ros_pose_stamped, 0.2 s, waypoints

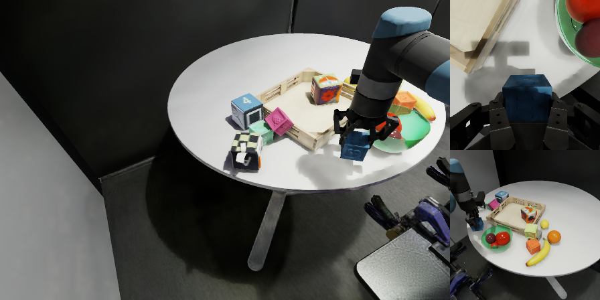R 415 85 89, 0 0 -100, -70 -71 0, 45. Camera 134 537 561, 65 -24 -72, -43 -90 -10
pose: {position: {x: 0.4147, y: 0.0849, z: 0.0891}, orientation: {x: 0.925, y: -0.379, z: 0.001, w: 0.001}}
gripper: {position: 0.0447}

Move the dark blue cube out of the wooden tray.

pose: {position: {x: 0.4146, y: 0.0849, z: 0.0763}, orientation: {x: 0.926, y: -0.378, z: 0.001, w: 0.001}}
gripper: {position: 0.0042}
